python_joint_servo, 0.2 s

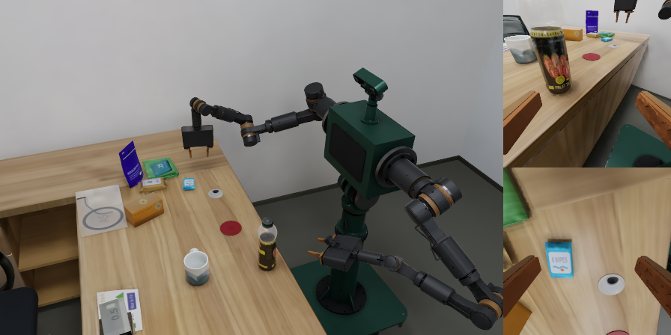R joints 160 -69 59 65 41 -123 -58, 531 -542 138, -1 -5 -100, -97 25 0, 72. L joints -61 -39 144 -147 41 20 -44, 306 203 124, 56 -79 -25, -82 -58 1, 72. Base. Head 0 28. Camera 986 1246 1314, -31 -76 -56, -93 38 0
right.servo_j([2.791, -1.196, 1.026, 1.127, 0.724, -2.152, -1.011])
right.gripper.move(0.072)
left.servo_j([-1.068, -0.674, 2.512, -2.566, 0.711, 0.348, -0.767])
left.gripper.move(0.072)
base.move(0.000, 0.000, 0.000)
head.move(0.000, 0.492)

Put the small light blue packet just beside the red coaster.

base.move(0.009, 0.004, 0.000)
